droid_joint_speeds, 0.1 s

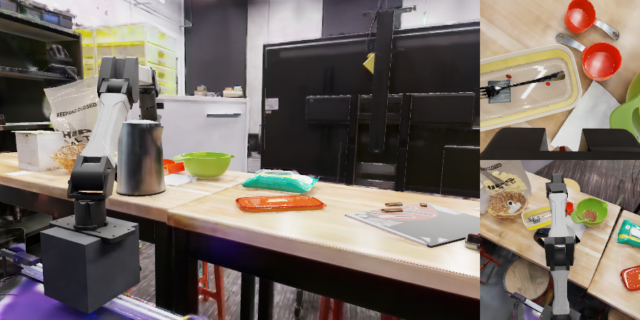R joints 27 132 132 -66 -2 -6, 444 231 126, 35 21 -91, 55 -83 2, 6. Camera -469 -600 252, 88 45 -14, 46 -89 2

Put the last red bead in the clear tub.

[0.27, 0.20, 0.11, 0.33, 0.24, -0.09, 0.97]
